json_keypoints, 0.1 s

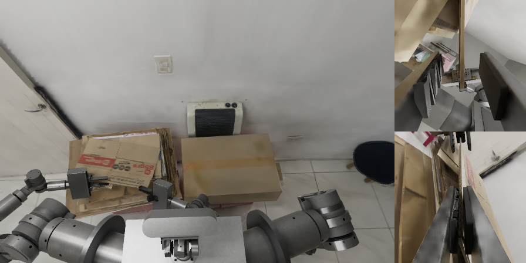R 260 235 225, 44 88 -21, 63 -13 77, 4. L 310 427 219, 14 -97 -20, 52 -10 85, 31. Camera -105 -32 1431, 50 -2 -87, -3 -100 0
{"right": {"points": [208.0, 129.7, 250.0, 252.7, 236.4, 215.8, 267.8, 233.3, 234.3]}, "left": {"points": [292.7, 543.4, 242.3, 322.7, 424.5, 240.2, 296.4, 429.4, 197.1]}}

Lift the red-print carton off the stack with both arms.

{"right": {"points": [207.8, 129.7, 250.0, 253.8, 236.1, 217.3, 266.3, 233.5, 232.7]}, "left": {"points": [293.5, 541.3, 242.0, 314.7, 423.7, 227.1, 304.5, 425.7, 210.1]}}
